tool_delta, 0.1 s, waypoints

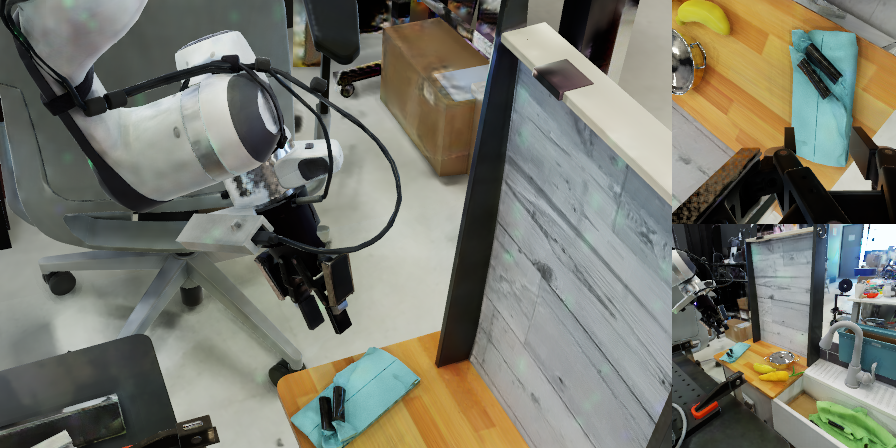R -11 769 726, 36 87 -33, -64 49 59, 42. Camera 886, 0 65 76, 100 0 0

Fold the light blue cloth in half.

R500500499500500500501
